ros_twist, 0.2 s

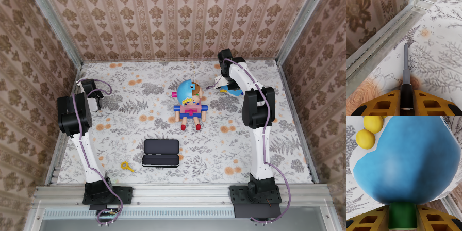R 525 -297 78, 29 -46 -84, 95 9 29, 24. L 529 484 12, 68 47 -56, 57 -82 0, 11. Camera -154 6 958, 49 2 -87, 0 -100 -3

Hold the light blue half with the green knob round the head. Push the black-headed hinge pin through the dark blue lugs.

right_twist: {linear: {x: -0.007, y: 0.001, z: 0.130}, angular: {x: 0.02, y: 0.01, z: 0.01}}
right_gripper: {position: 0.000}
left_twist: {linear: {x: -0.015, y: -0.019, z: 0.120}, angular: {x: -0.02, y: -0.03, z: -0.01}}
left_gripper: {position: 0.000}
